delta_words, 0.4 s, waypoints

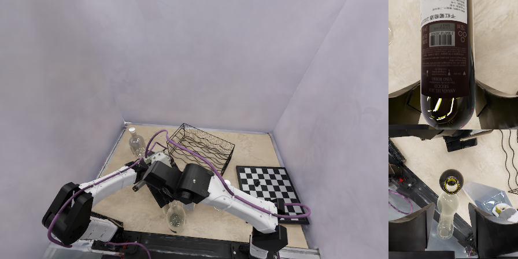R -80 573 236, -38 80 46, 76 -2 65, 63. L -210 799 411, 8 86 51, 79 26 -56, 74. Camera 873, 2 72 70, 100 -3 0

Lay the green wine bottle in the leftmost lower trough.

R right 1 up 3 near 1 tipaway 0 open 1 L right 12 up 11 away 10 tipaway 2 cw 1 tipright 3 close 41
